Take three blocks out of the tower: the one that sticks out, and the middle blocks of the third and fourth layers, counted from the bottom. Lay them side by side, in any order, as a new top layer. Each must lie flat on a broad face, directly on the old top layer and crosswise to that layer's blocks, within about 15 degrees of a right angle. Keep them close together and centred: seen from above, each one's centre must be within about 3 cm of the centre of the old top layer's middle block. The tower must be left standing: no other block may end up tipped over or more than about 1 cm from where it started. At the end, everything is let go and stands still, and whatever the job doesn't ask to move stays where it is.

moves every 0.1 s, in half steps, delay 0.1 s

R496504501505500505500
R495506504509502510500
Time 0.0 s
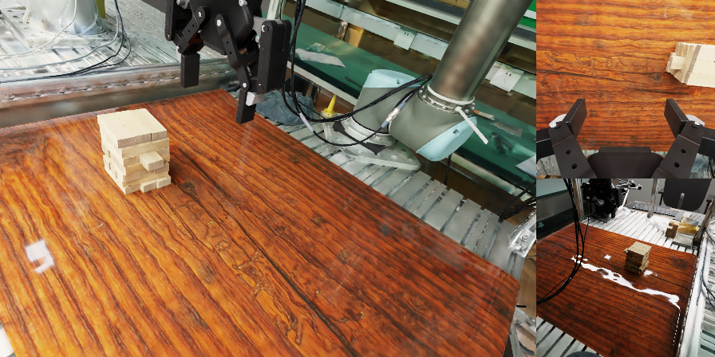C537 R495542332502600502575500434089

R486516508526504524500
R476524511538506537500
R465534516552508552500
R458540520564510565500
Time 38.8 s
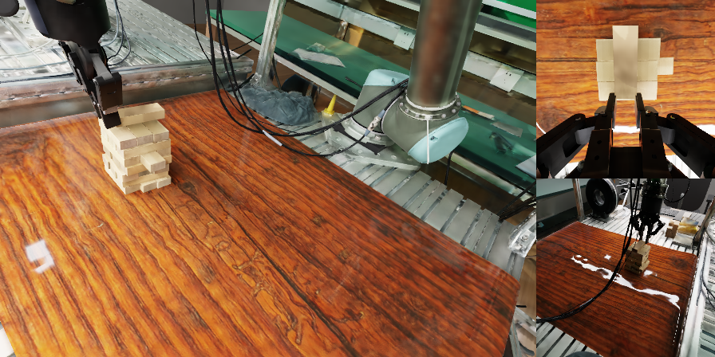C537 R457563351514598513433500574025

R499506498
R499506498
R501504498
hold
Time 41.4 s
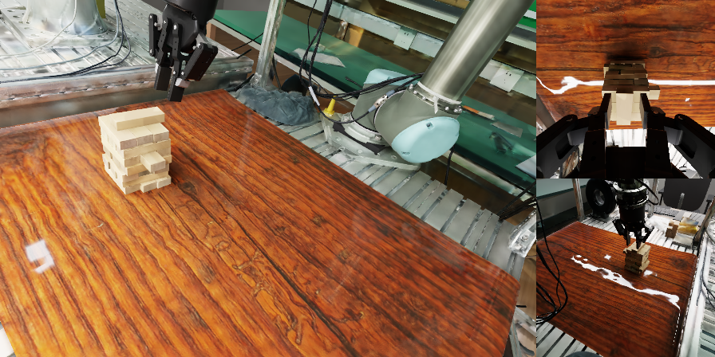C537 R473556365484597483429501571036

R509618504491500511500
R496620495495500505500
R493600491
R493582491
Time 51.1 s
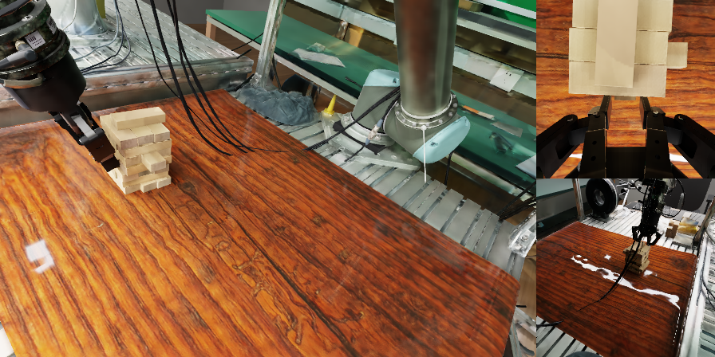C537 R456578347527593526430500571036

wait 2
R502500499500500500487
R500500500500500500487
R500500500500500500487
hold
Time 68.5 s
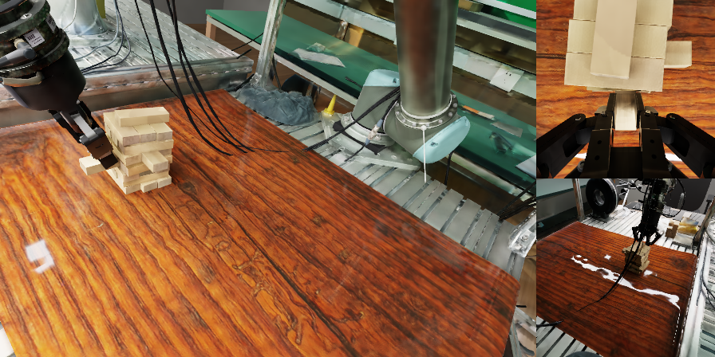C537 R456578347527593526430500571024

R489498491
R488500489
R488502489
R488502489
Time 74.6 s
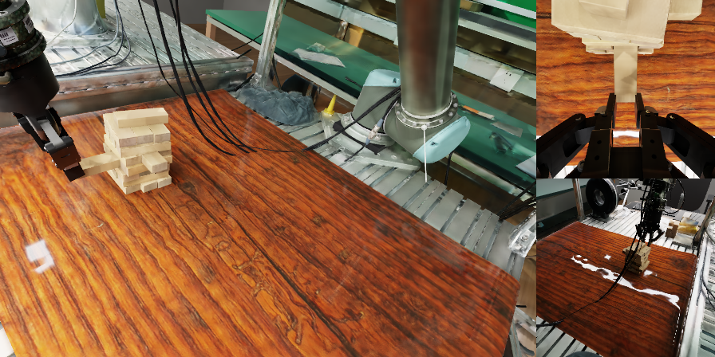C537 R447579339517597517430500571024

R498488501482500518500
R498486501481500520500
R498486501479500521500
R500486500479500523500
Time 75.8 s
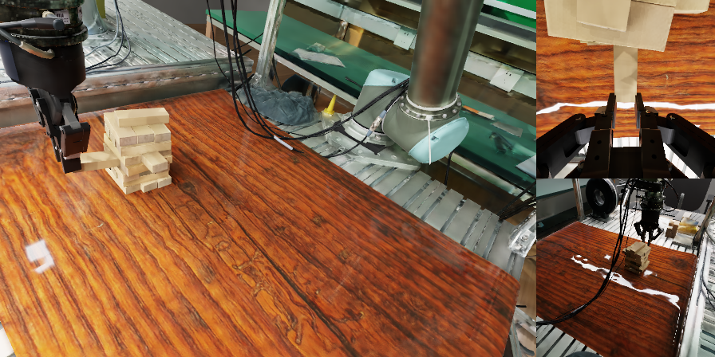C537 R447575338499600499430500571024

R480496481
R477496477
R469494471
R465492466502502499500
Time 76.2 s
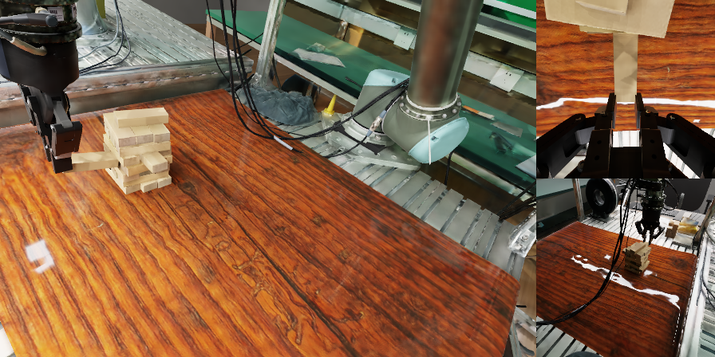C537 R444575336497600498430500571024

R467472466507504494500
R467452466511506488500
R477424477517508481500
R485400490522510475500
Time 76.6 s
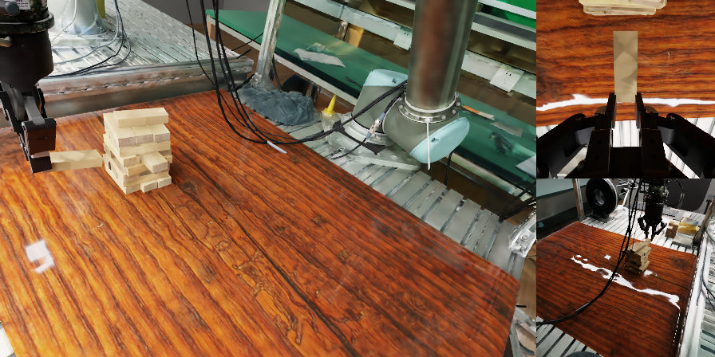C537 R441572332498600499430500572024

R503396518522512475500
R516400543521514477500
R534426576514514484500
R546452601509514489500
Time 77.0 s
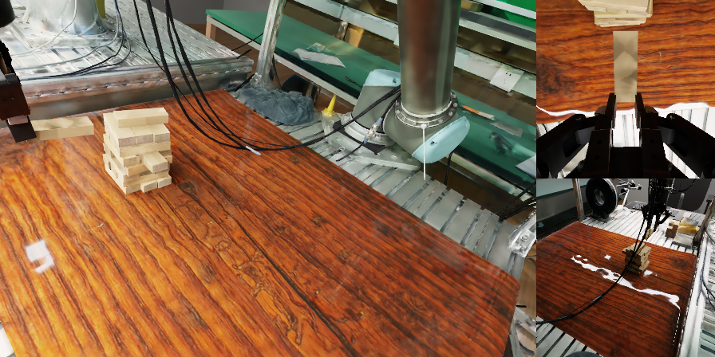C537 R439561332508599507434500575024

R551482621505514495500
R556502630503512497500
R550518619502512499500
R545530606500510500500
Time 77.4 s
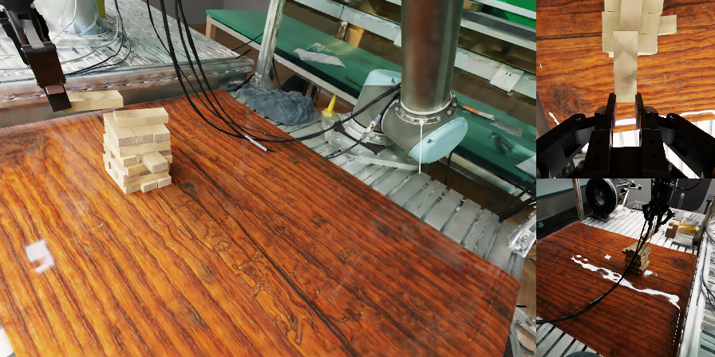C537 R445556346513599510438500579024

R534528576500506500500
R523526552
R513518530
R507510517
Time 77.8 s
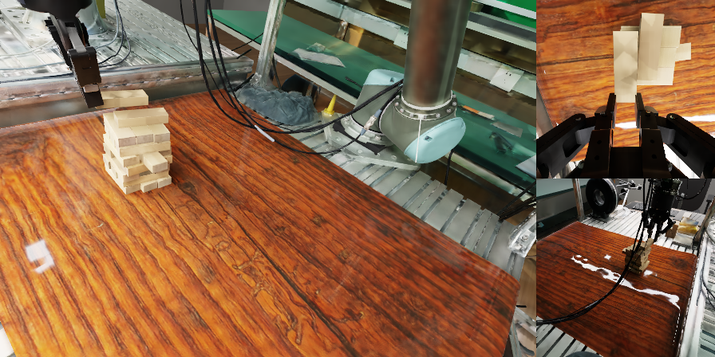C537 R450559356514599510441500581024

R503506510
R502502506
hold
hold
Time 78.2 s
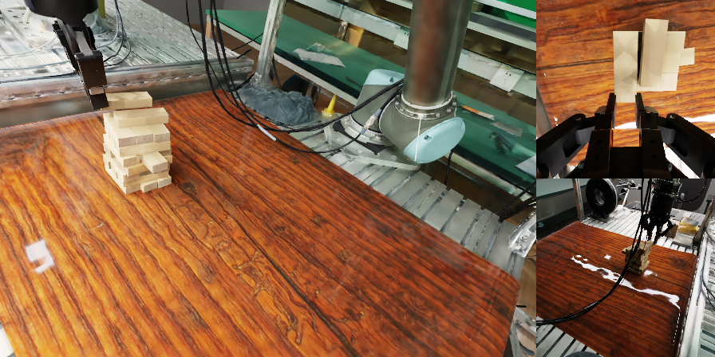C537 R450560357514599510441500581024

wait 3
R499500498
R499502498
R501506496500502500500
R505510495502504499500
R506514492
R508518491
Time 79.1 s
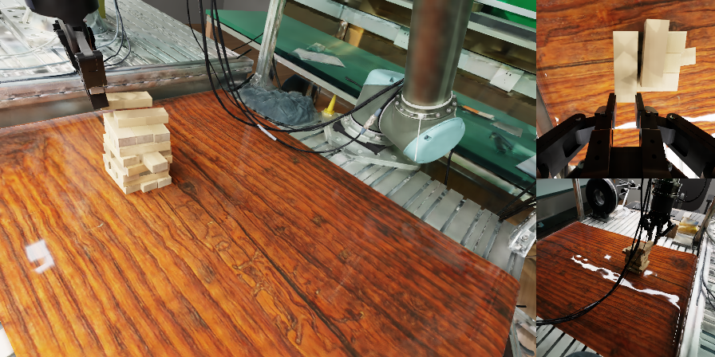C537 R450560357514599510442500581024

R507518494
R505520495
R503516497
R501514498
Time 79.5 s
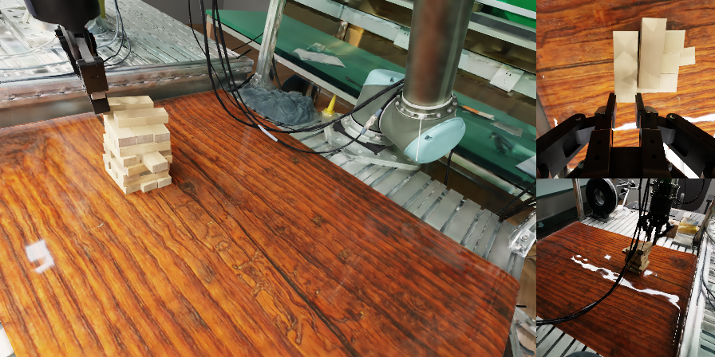C537 R451561357514599510442500582024

R501510498
R501508498
R501506498
R501506498
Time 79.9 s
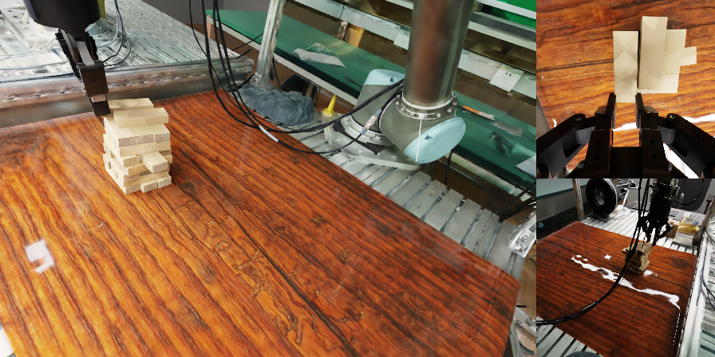C537 R451563357514599510442500582024

R501504498
R502504499
hold
hold
hold
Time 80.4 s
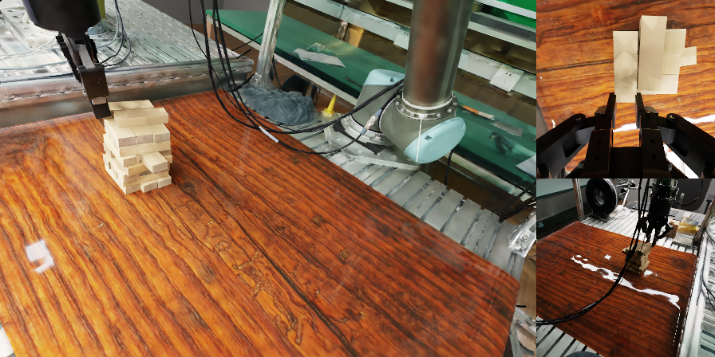C537 R451563357514598510442500582024

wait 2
R500498500500502500512
R500498500500502500512
R500498500500502500512
R500498500500502500512
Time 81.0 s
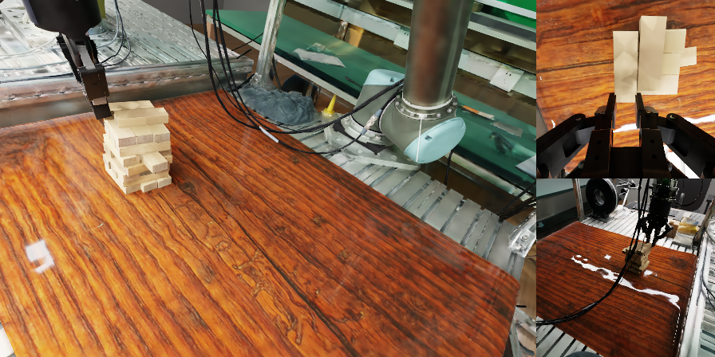C537 R451563357514598510443500582027

R498492499500500500507
R498486499
R500470494501506502500
R504456491499512504500
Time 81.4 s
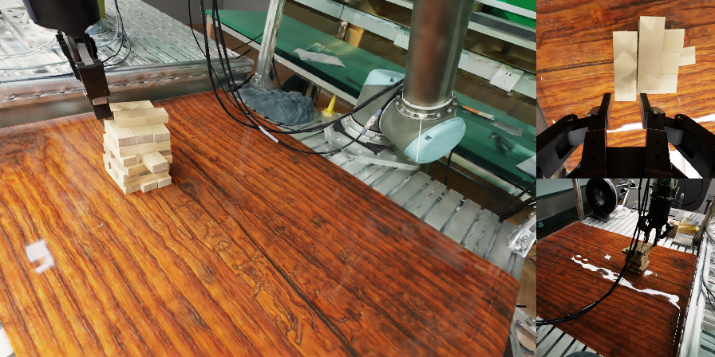C537 R451563357514598510443500582036

R522450481501538516500
R540444474502562529500
R564454463504596545500
R585470455505622555500
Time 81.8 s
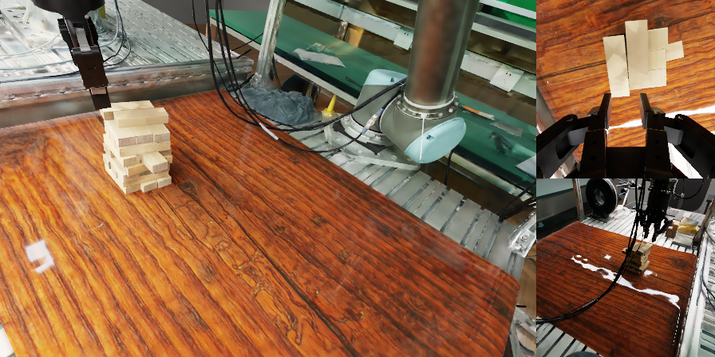C537 R452558355512599509451497587036

R600484449506642565500
R611496445505654569500
R611508445505654569500
R610516448504652572500
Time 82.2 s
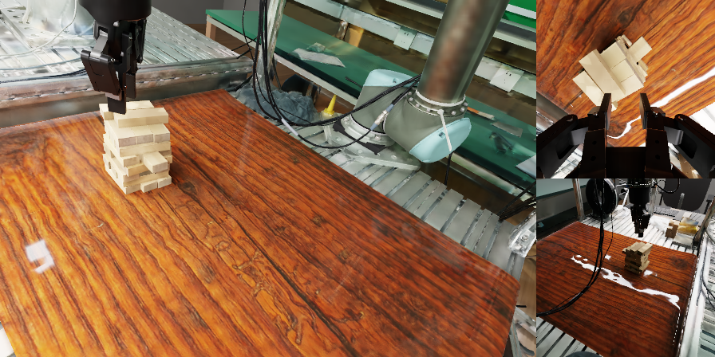C537 R463555349492599512507488599036

R591536462504634563500
R573556473503616555500
R545576489501586541500
R520590503500556529500
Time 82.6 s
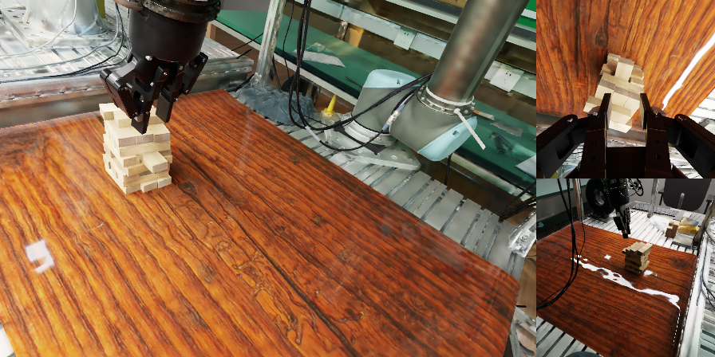C537 R474558345478595523557494582036

R501586512501530516500
R490582517500514508500
R490562515501506504500
R491544513
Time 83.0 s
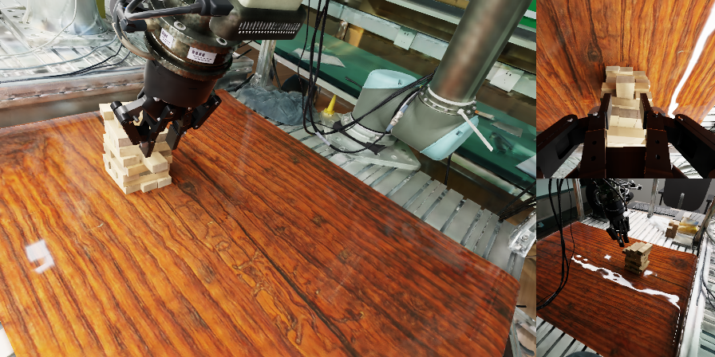C537 R475568345474593527571500570036

R493528510
R495516505
R497510505
R499506502
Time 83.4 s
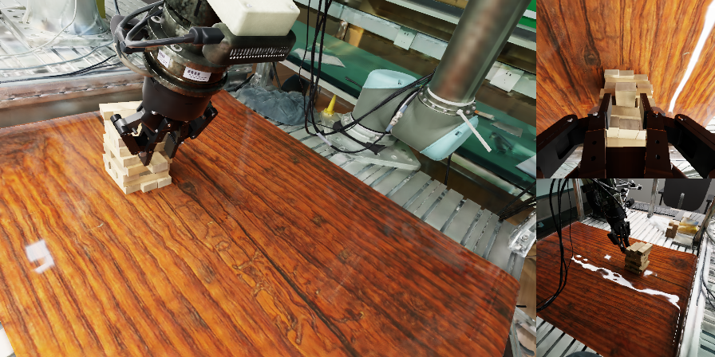C537 R474572346474593527572500570036

R499504502
hold
hold
hold
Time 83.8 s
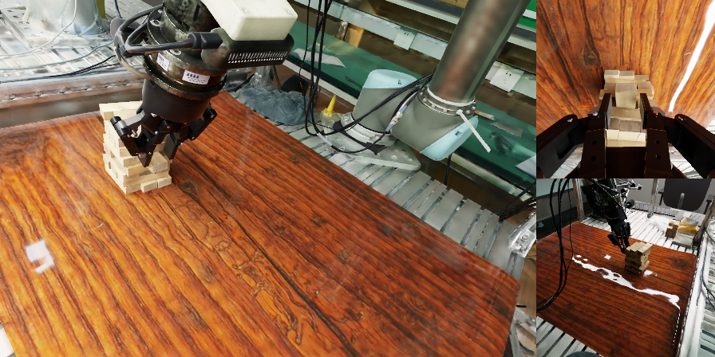C537 R474573347474593527572500570036

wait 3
R498498501
R497498503
R493498506
R492498509
R490498509
R488498510
R488498510
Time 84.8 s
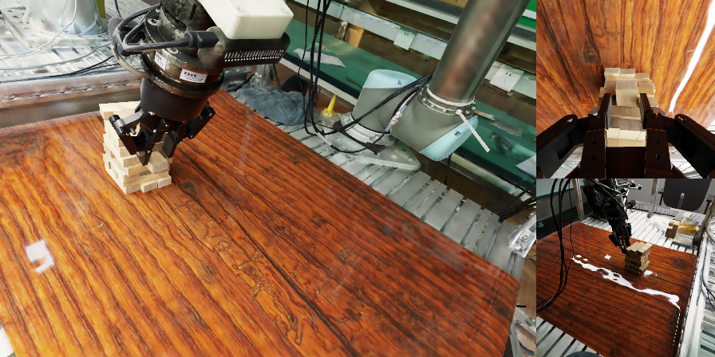C537 R473573348474593528572499570036

R491500507
R493500506
R497500503
hold
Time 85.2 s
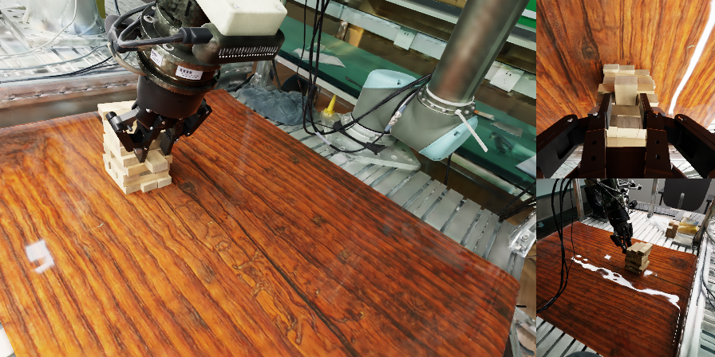C537 R472573349474593528572499570036

R502502499
R503506497
R505508495
R508512491
R506510492
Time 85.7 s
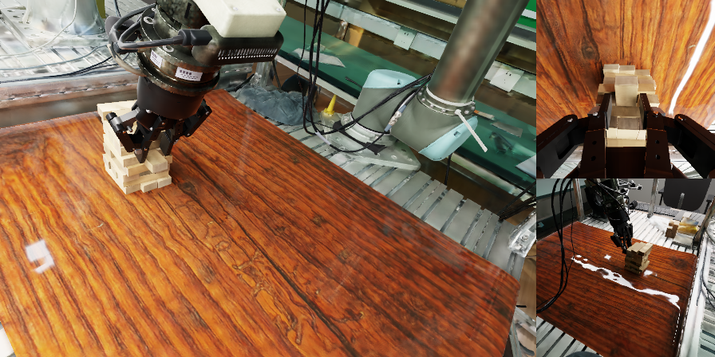C537 R472573349474593527572500570036

R506508492
R505506495
R503504497
R503504497
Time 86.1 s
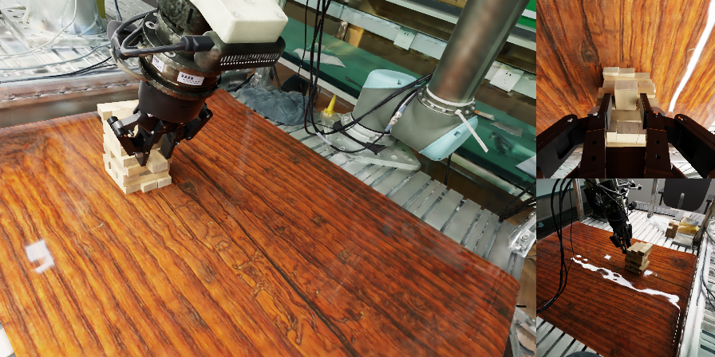C537 R473574348474593527572500570036

hold
hold
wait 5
R498498501500498500488
R498498501500498500488
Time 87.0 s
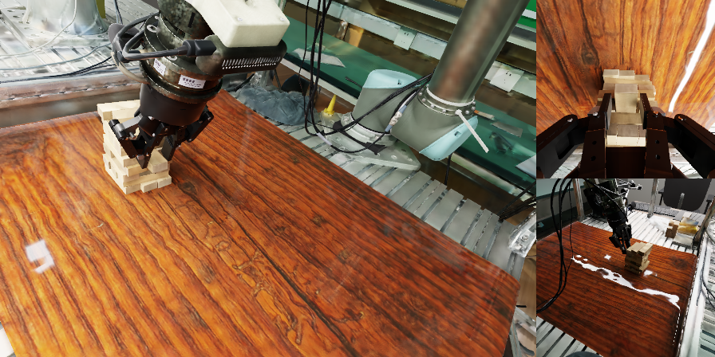C537 R473574348474593527572500570036

R498498501500498500488
hold
R500496500498500499493
R500496500
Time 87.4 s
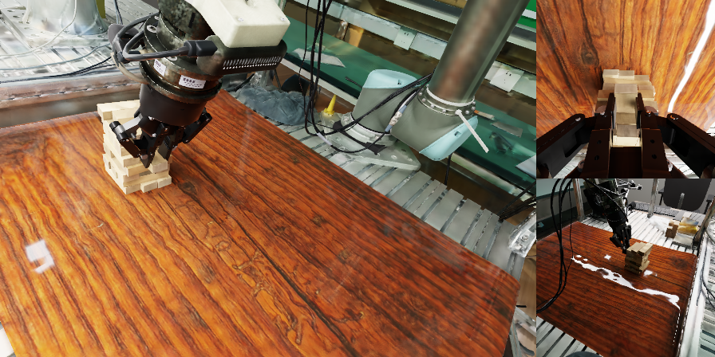C537 R473574348474593527571500570025

R502492499487502489500
R503492497480502481500
R507490494477500477500
R509490489477500477500
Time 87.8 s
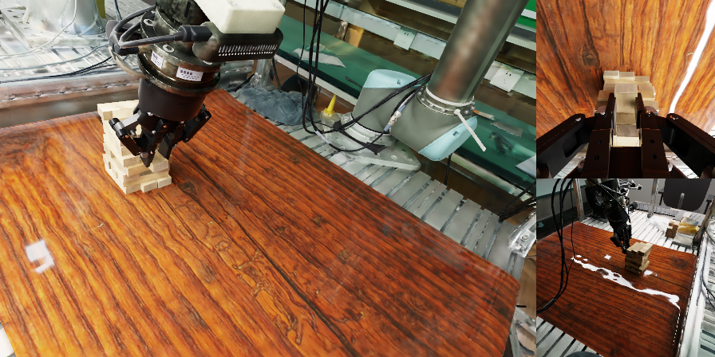C537 R473574348477595523571500570024

R511494488488500489500
R511498488498500499500
R508504491506500507500
R505506495512500513500
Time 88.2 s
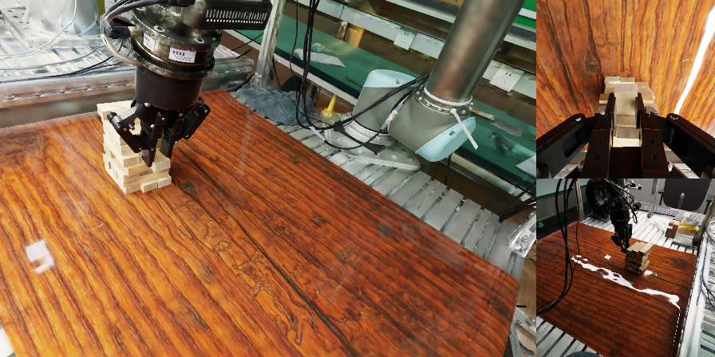C537 R474573347483597517571500570024

R503506495512500511500
R501506498509500508500
R501506498505500505500
R501504498
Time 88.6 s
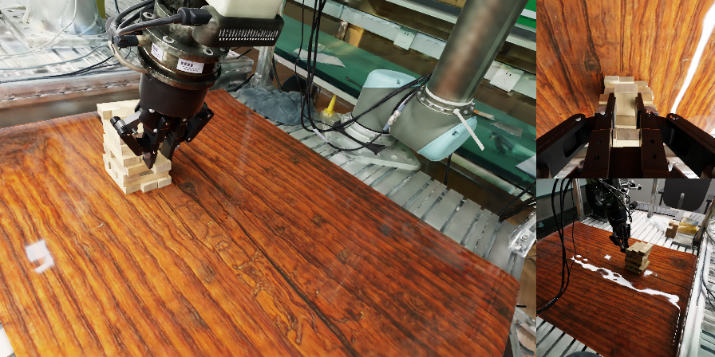C537 R474573346479595521571500570024

R502504499
R502504499
R502504499
hold
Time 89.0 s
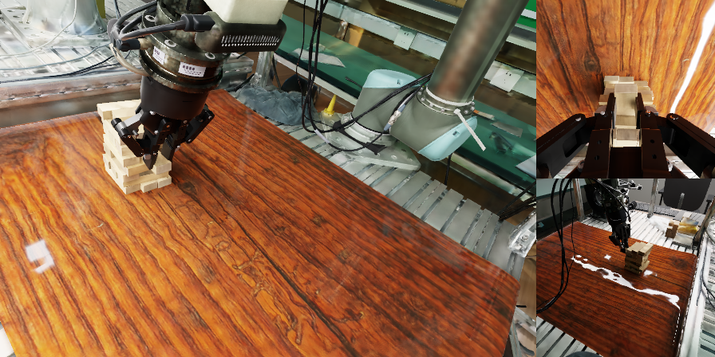C537 R475574346478595522571500570024

hold
R500500500500500500512
R500500500500500500512
R500500500500500500512
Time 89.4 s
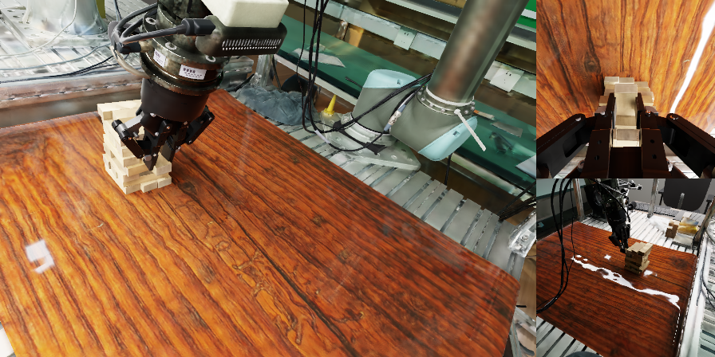C537 R475574346478595522571500570024

R500500500500500500512
R498498501500500500507
R497498503
R495494505502500501500
